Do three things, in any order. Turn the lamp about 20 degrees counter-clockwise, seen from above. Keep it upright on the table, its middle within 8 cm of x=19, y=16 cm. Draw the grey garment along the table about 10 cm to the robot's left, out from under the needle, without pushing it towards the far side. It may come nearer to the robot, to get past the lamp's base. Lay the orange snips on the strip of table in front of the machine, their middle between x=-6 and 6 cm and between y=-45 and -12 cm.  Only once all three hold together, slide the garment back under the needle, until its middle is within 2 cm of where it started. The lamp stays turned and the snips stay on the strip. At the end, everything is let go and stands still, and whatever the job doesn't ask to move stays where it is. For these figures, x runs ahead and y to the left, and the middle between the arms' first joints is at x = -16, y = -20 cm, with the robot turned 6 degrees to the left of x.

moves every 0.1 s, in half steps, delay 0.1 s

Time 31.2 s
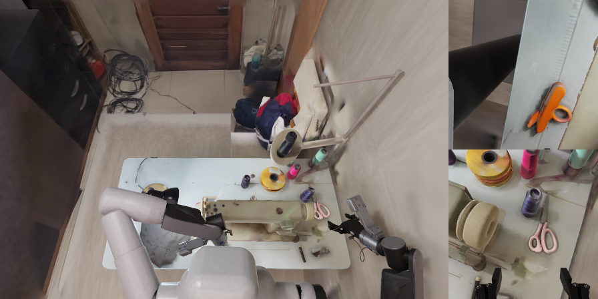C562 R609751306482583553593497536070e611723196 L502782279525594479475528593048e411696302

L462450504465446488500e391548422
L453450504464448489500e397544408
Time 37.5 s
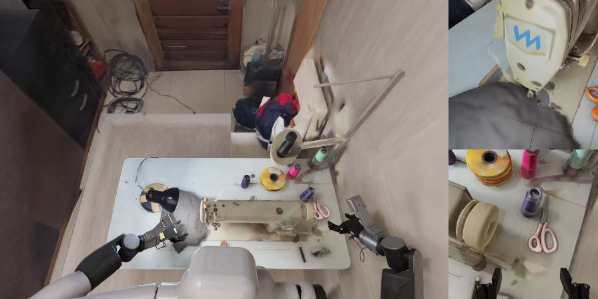C562 R609751306482583553593497536070e611723196 L453791306560570538554500416059e374695229

hold
hold
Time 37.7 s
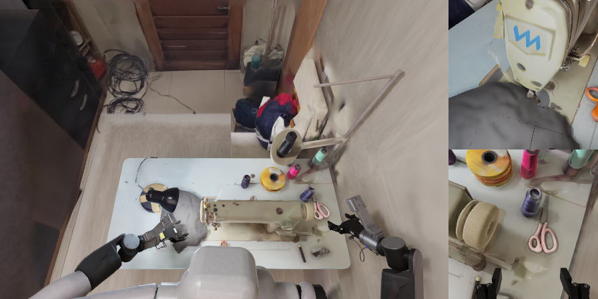C562 R609751306482583553593497536070e611723196 L453791306560570538554500416059e374695229

hold
hold
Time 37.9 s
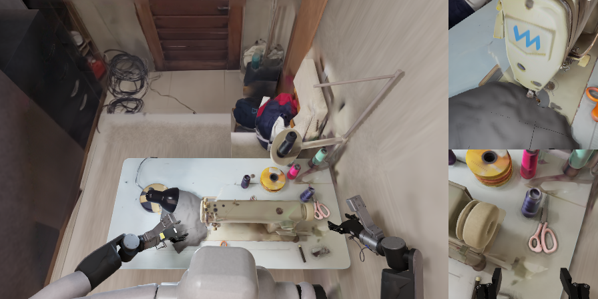C562 R609751306482583553593497536070e611723196 L453791306560570538554500416059e374695229

hold
hold
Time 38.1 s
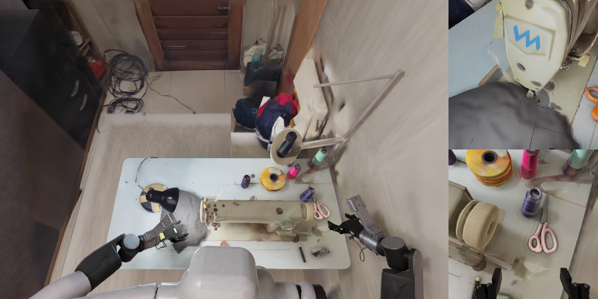C562 R609751306482583553593497536070e611723196 L453791306560570538554500416059e374695229

done
